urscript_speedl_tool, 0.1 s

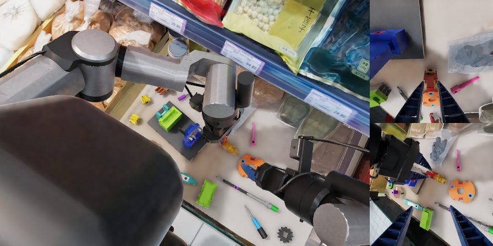R 175 720 128, -38 79 48, 86 49 -13, 65. L 117 827 242, 12 99 -11, 68 0 73, 24. Camera 886, 0 94 33, 100 0 0

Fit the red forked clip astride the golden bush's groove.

speedl(in_tool([0.000, 0.000, 0.000, 0.00, 0.00, 0.00]), a=5) # right
rq_move(92) # right
speedl(in_tool([-0.001, 0.001, -0.004, -0.02, -0.01, 0.02]), a=5) # left
rq_move(255) # left
